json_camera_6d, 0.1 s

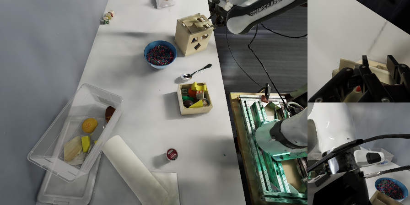R 315 -438 762, -1 -8 100, 48 87 8, 36. Camera 627, -2 -45 -89
{"arm": {"position": [0.315, -0.438, 0.762], "rotation": [0.875, -0.484, -0.027, 0.484, 0.872, 0.077], "gripper": 0.036}}

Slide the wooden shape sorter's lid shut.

{"arm": {"position": [0.300, -0.429, 0.756], "rotation": [0.879, -0.477, 0.018, 0.476, 0.878, 0.050], "gripper": 0.036}}
